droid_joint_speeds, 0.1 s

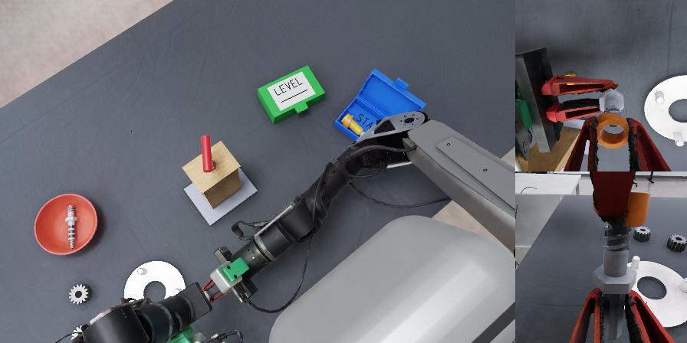R joints -1 160 -61 -64 -23 21, 265 147 124, 3 96 -27, 100 -2 2, 13. L joints -36 129 -34 5 74 93, 266 170 190, -5 -28 -96, 12 95 -28, 24. Camera 222 61 919, 21 -17 -96, -63 -77 0

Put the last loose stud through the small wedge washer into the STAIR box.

[0.00, 0.00, 0.00, 0.00, 0.00, 0.00, 1.00, 0.05, 0.01, -0.01, 0.06, 0.01, 0.00, 0.89]
